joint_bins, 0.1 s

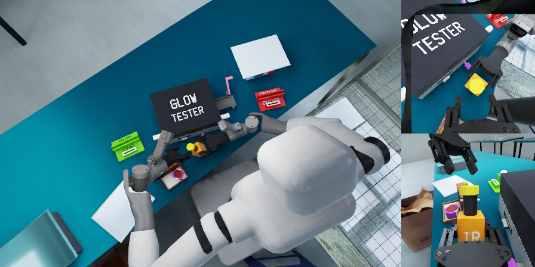R joints 25 21 -73 -61 38 -26 39, 306 120 87, 4 99 -10, 99 -5 -11, 46. L joints 24 54 -7 -118 -36 46 -47, 306 195 170, 25 -69 -68, -73 -60 34, 52. Camera 64 237 1263, 24 -12 -96, -43 -90 1

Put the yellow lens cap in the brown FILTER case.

127 127 129 128 129 128 127 106 130 126 126 127 127 128 129 183
